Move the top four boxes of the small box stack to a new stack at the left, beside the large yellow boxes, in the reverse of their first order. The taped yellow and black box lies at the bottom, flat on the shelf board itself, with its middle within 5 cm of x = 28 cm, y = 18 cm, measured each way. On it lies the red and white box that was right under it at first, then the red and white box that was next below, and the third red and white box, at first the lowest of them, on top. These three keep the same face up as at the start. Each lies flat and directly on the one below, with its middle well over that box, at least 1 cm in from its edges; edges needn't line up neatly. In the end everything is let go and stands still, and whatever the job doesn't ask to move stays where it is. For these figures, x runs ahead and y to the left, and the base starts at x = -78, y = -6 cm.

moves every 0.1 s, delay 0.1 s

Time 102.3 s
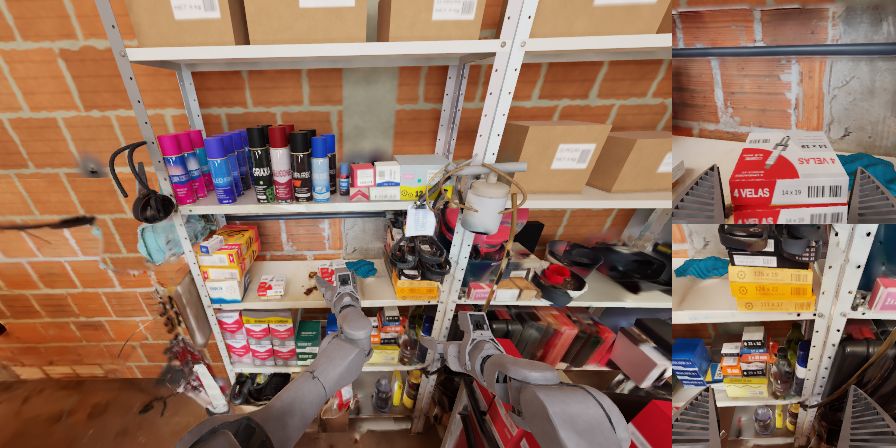C527 R579657369504563577600499496119e560606224 L500644428485524596599500516114e459597286 E500527

L500499501500500499481
L500499501500500500481
L500499500500500500481
L500499501500500500490
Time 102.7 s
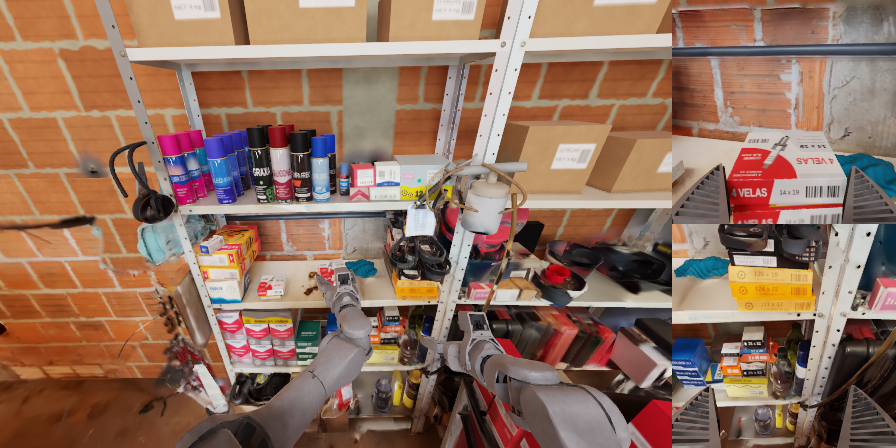C527 R579657369504563577600499496119e560606224 L500644428485525596599500516109e459597286 E500527

L500499500500500500490
L500495500500500500490e502502496
L500491500
L499491499
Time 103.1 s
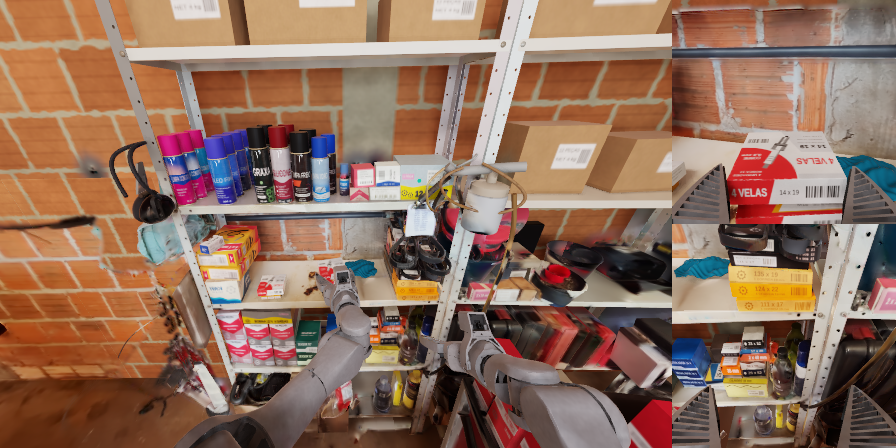C527 R579657369504563577600499496119e560606224 L500642428484525596599500516109e459597285 E500527

L495492500
L494496500
L498499499
hold
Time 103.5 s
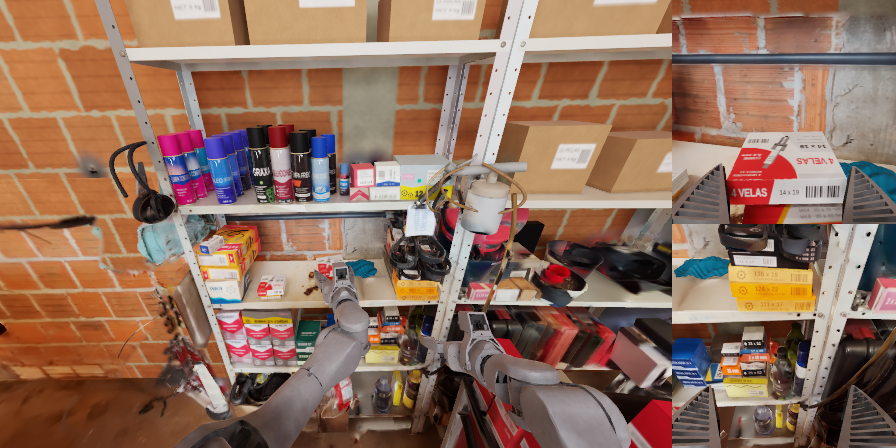C527 R579657369504563577600499496119e560606224 L499640428485525596599500516109e458598284 E500527

hold
hold
L497500501e499501499
L491499506501501499490e497502498
L482498513502501498490e494503496
